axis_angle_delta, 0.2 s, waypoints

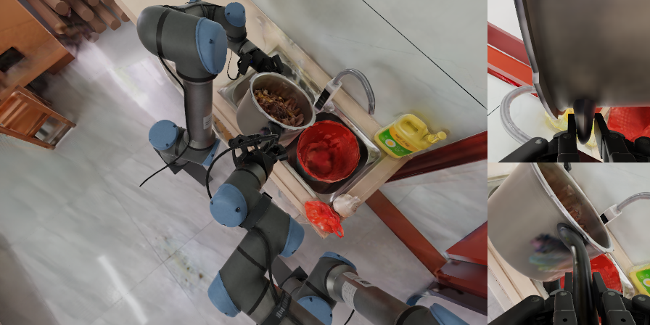R 225 76 1117, 68 23 -69, 67 -56 48, 21. L 489 267 934, 8 -100 3, -47 -7 -88, 19. Camera 27 -29 1819, 14 17 -97, 76 -65 0

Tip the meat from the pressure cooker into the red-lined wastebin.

right position: 0.2 -0.6 0.4; rotation: -0.17 0.57 -0.80 2.5; gripper: 0.0
left position: 0.0 -1.7 -0.4; rotation: -0.16 0.53 -0.84 3.0; gripper: 0.0
